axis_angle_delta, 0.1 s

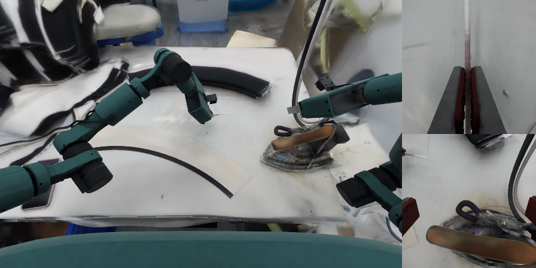R 499 -274 215, 53 22 -82, 37 -93 -1, 86. L 596 -22 55, 9 -42 -90, -98 -19 -1, 3. Base. Head 0 58. Camera 162 0 607, 53 2 -85, 0 -100 -2

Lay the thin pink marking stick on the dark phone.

right position: 0.0 0.0 0.0; rotation: 0.29 0.78 -0.56 0.1
left position: 0.0 0.0 0.0; gripper: 0.0
base: -0.4 0.8 1.1
